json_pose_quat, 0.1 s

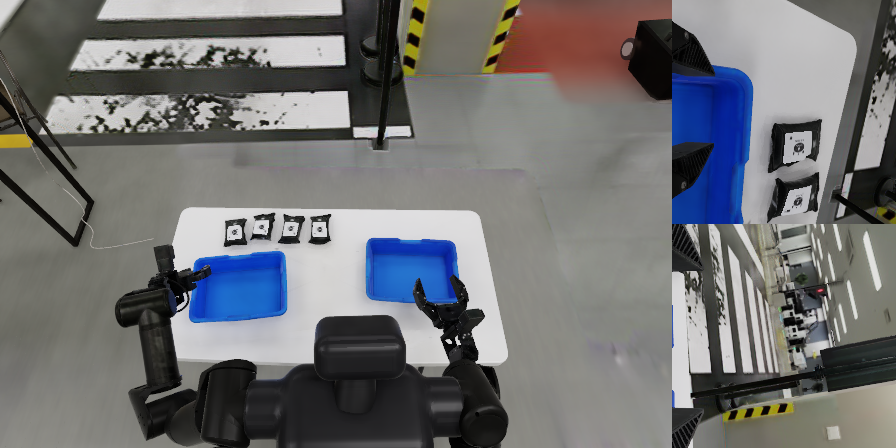R 403 -261 257, 99 17 0, 17 -97 -18, 104. L 486 478 130, 67 -8 -74, 7 -98 17, 57. Camera -121 27 1334, 55 0 -84, -1 -100 0
{"right": {"position": [0.403, -0.261, 0.257], "rotation": [0.123, -0.708, 0.002, -0.696], "gripper": 0.104}, "left": {"position": [0.486, 0.478, 0.130], "rotation": [0.069, 0.930, 0.065, 0.355], "gripper": 0.057}}

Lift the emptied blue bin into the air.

{"left": {"position": [0.431, 0.502, 0.129], "rotation": [0.087, 0.930, 0.076, 0.349], "gripper": 0.056}}
